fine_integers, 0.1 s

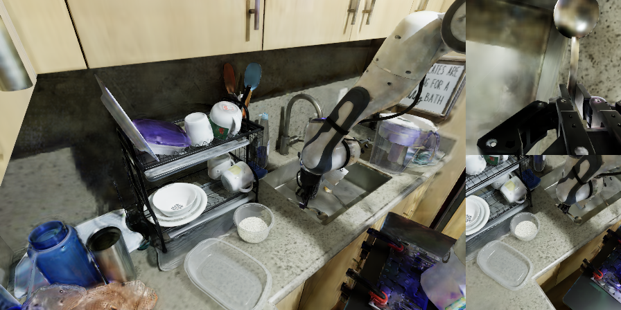R 441 -63 37, -1 9 -100, 4 99 9, 11. Camera 212 598 659, 57 -64 -52, -75 -66 -1
44147,-6265,3739,-589,-31278,-1484,1094

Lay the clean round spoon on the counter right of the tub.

43346,-2423,4726,-417,-31337,-1440,26
